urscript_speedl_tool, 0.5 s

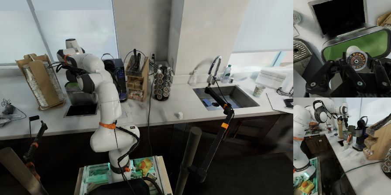R -590 632 1134, -12 99 10, -98 -13 14, 48. Camera 915, 0 59 80, 100 0 0

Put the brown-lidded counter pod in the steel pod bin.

speedl(in_tool([0.000, 0.001, 0.001, 0.00, 0.00, -0.01]), a=5)
rq_move(232)
